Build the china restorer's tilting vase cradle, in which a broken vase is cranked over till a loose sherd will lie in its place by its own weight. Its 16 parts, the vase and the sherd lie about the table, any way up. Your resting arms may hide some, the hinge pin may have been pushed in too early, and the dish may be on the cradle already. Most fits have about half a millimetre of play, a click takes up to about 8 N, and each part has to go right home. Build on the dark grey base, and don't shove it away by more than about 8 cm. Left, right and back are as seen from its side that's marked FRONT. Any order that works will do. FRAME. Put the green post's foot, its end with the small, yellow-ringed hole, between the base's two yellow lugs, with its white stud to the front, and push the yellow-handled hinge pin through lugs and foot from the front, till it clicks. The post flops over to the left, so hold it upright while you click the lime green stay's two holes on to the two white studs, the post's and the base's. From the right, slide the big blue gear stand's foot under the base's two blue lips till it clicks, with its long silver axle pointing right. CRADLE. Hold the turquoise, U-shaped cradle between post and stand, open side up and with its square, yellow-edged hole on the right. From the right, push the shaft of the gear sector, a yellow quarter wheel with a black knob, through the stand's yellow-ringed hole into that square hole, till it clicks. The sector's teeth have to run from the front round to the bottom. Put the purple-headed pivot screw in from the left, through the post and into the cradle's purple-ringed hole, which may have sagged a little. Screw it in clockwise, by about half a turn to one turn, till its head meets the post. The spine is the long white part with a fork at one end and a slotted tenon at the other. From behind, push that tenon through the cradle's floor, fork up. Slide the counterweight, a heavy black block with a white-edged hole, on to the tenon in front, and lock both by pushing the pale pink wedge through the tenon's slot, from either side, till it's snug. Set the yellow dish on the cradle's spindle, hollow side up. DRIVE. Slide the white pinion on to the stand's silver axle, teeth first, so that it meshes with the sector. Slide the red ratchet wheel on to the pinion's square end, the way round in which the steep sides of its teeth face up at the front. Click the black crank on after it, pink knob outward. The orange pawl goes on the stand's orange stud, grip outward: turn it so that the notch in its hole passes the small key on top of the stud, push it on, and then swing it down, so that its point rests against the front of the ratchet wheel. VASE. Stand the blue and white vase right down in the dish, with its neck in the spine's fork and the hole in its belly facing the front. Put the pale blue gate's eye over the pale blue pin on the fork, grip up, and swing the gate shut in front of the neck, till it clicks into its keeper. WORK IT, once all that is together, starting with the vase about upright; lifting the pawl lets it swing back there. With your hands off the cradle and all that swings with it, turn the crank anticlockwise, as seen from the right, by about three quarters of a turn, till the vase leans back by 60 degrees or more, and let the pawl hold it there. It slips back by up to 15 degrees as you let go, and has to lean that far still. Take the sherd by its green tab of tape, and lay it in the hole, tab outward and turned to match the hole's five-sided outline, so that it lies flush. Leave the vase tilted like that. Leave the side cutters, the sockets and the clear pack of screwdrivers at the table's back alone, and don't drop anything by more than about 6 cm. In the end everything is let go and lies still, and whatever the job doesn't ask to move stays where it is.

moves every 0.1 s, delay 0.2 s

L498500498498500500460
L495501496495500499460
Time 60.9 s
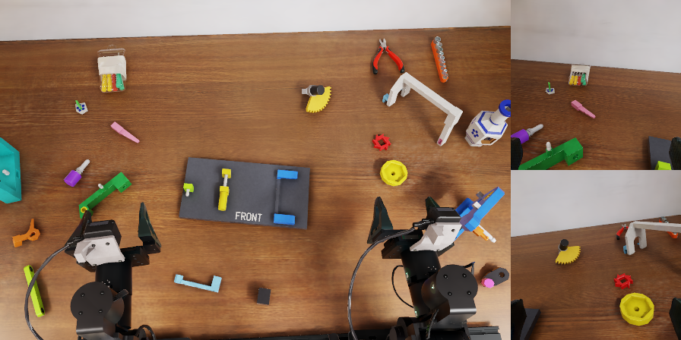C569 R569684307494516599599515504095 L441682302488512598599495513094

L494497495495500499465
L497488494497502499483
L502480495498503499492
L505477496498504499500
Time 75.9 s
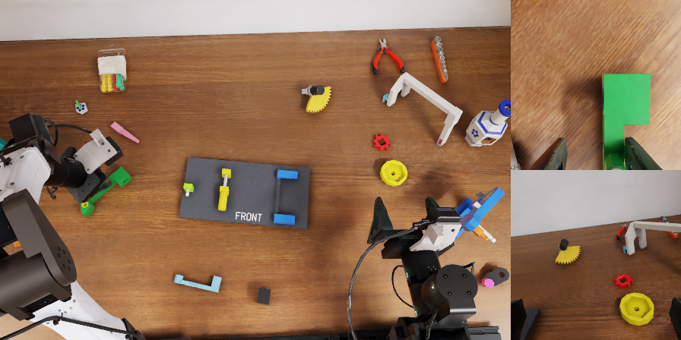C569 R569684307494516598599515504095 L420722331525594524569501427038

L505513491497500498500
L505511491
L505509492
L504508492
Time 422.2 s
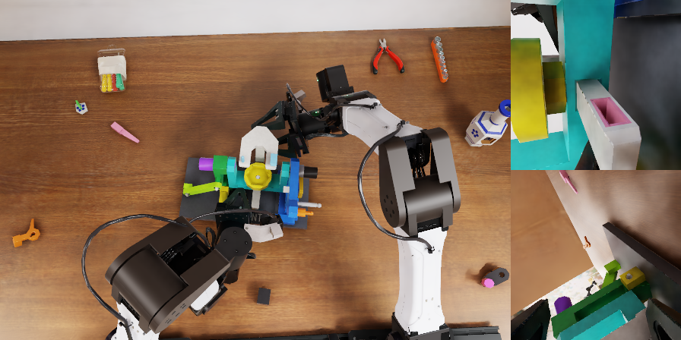C569 R504708348406531487534586463063 L496717323514532594501595468000

hold
L500500498
L501500495
L500500492
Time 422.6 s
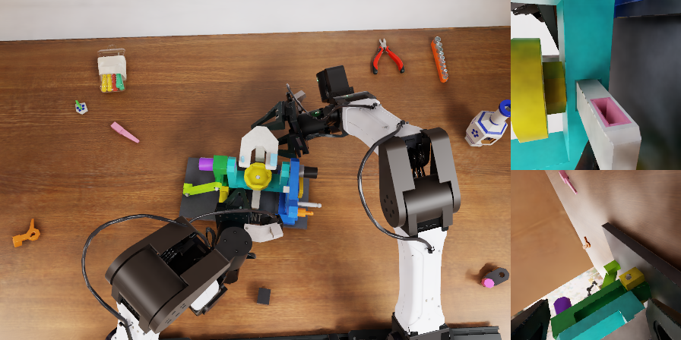C569 R504708348406531487534586462063 L496717323514532594501595468000

L499500490500500500500
L497500488
L495501489
L494501491
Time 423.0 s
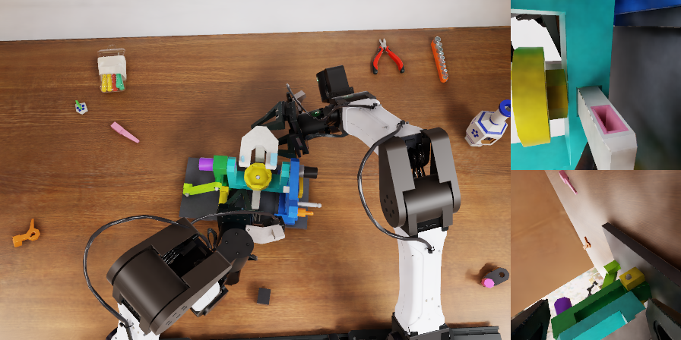C569 R504708348406531487534586462063 L497716322515531594500595468000

L493501494
L493501495
L493502494
L493502494
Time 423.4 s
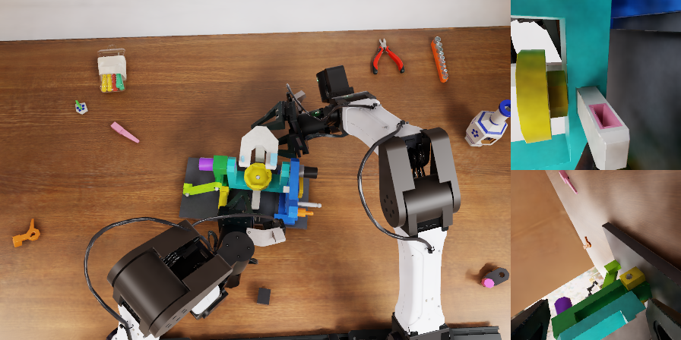C569 R503708348406531487534586462063 L497716321515531594500595468000

L495501496
L497500498
hold
hold
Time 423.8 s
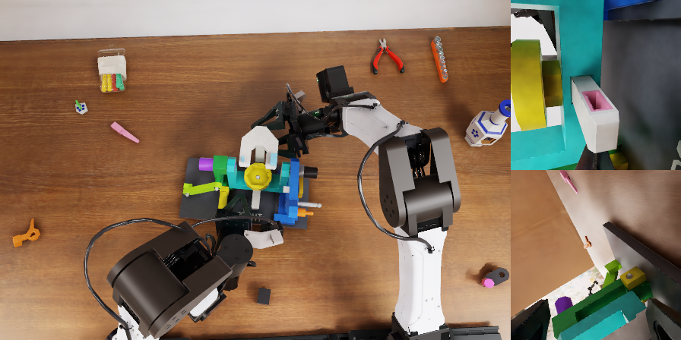C569 R503708348406531487533586462063 L496717320514532594500595468000

hold
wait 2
L499488492
L497476483501501499500
L498460474501502498500
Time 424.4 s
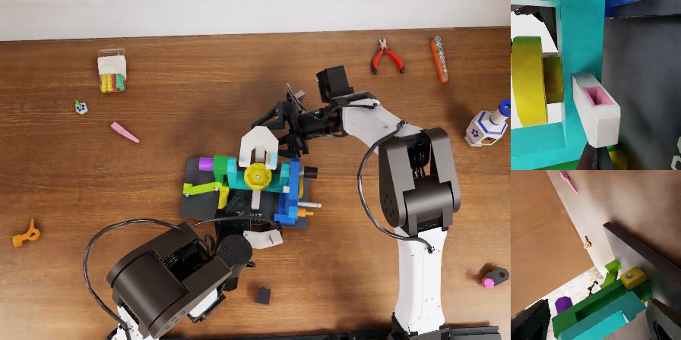C569 R503708348406531487533586462063 L495716319514532594500595467000

L499455469500503498500
L517449479498508497540
L534447492495511497540
L546443502492514497538
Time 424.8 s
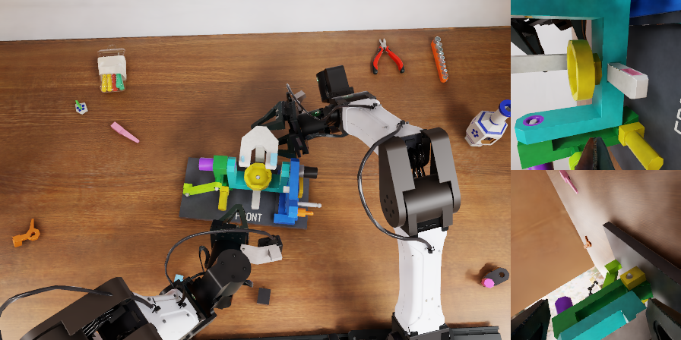C569 R503708348406531487533586462063 L495705309518535592497594465009

L554432505491518494517
L546435499488519494508
L537443493485520495500
L523459490481518496500
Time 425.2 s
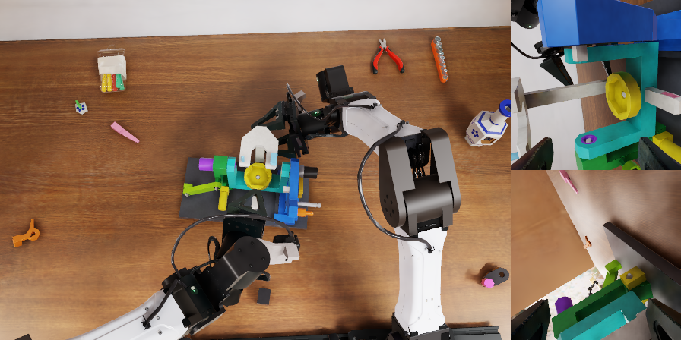C569 R503708348406531487533586462063 L505689308527545585489589456055

L512470489479515495500
L503486489477511495500
L499495488475508494500
L496504488474505493500
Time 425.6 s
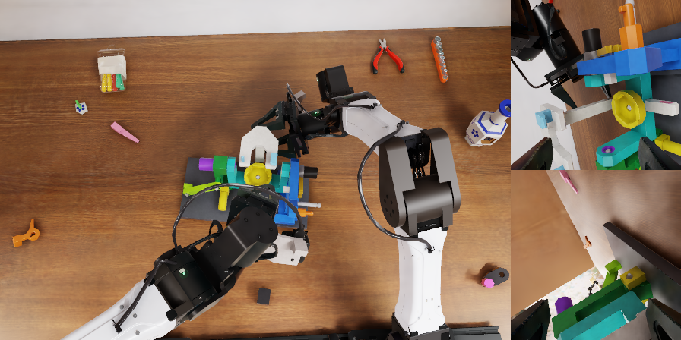C569 R503708348406531487533586462063 L508679305536563569480578440056

L495510489474503492500
L496517487473503492500
L498522486473503492500
L500525484473504490500
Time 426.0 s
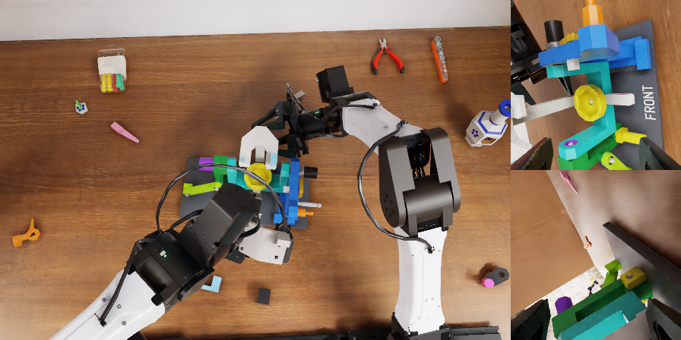C569 R503708348406531487533586462063 L502683301538578550481560422056

L501528482472504489500
L500536476471506488500
L500544470470508487500
L502531475478508489500
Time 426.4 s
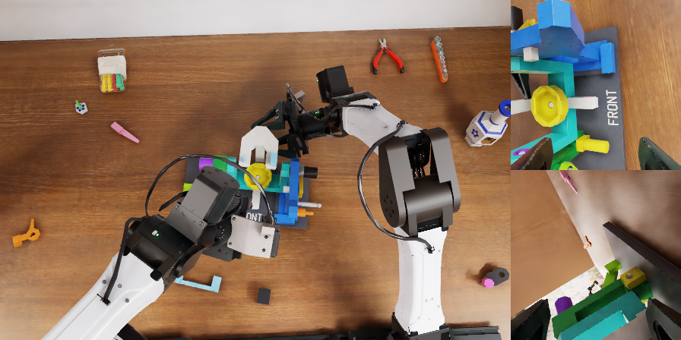C569 R503708348406531487533586462063 L499690298544584531486541410056

L505527475481508486500
L505527475482509483500
L503526476484508487500
L504525472484508484500
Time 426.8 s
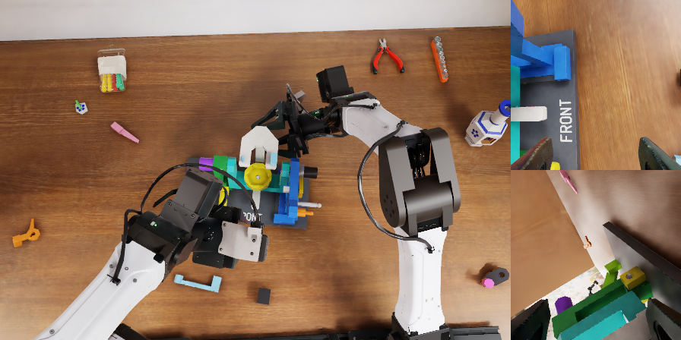C569 R503708348406531487533586462063 L497701292553584512486522403056

L505523471485508480500
L503520473486507483500
L504516469487507481500
L505510472490505479500
